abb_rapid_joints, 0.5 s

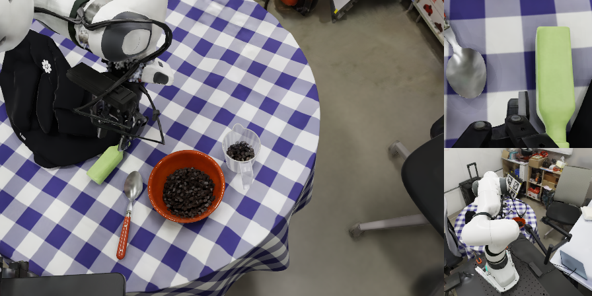R joints -27 66 -6 -73 9 102 3, 479 -265 70, -48 36 -80, 61 79 0, 54. Camera 81 -487 822, 44 -2 -90, -6 -100 0
MoveAbsJ [-26.6,66.3,-5.8,-72.9,9.1,102.4,2.8], vmax, fine, tool0;
g_MoveTo 54.4;

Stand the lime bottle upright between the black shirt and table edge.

MoveAbsJ [-26.5,67.9,-5.5,-75.9,9.7,106.9,2.8], vmax, fine, tool0;
g_MoveTo 54.1;
